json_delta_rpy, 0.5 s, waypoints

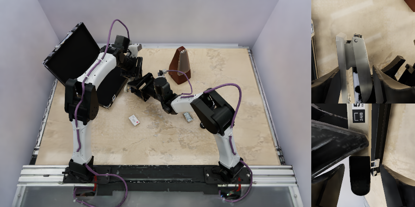R 400 117 98, 65 71 -29, -11 -29 -95, 64. L 459 106 102, 31 -41 -86, -34 -89 31, 49. Camera -157 6 955, 48 0 -88, 0 -100 0

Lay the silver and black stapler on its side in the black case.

{"right": {"position": {"x": -22.3, "y": -60.8, "z": 13.0}, "rotation": {"roll": -5.7, "pitch": 1.6, "yaw": -1.6}, "grip": 0.74}, "left": {"position": {"x": 31.2, "y": 72.7, "z": -6.3}, "rotation": {"roll": 4.4, "pitch": -1.2, "yaw": -1.0}, "grip": 0.52}}
